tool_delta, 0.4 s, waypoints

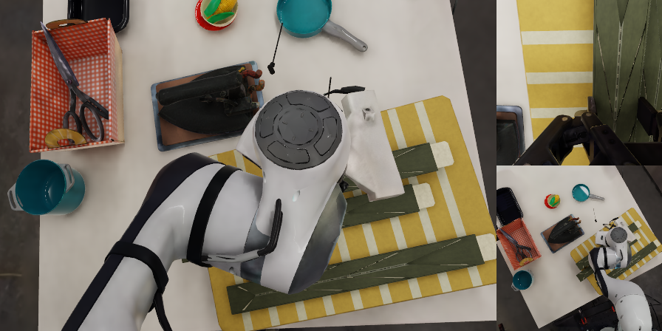R -9 649 76, 2 100 -1, 21 -2 -98, 47. Camera 784, -17 97 17, 98 18 0

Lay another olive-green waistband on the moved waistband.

R473541506502498500460
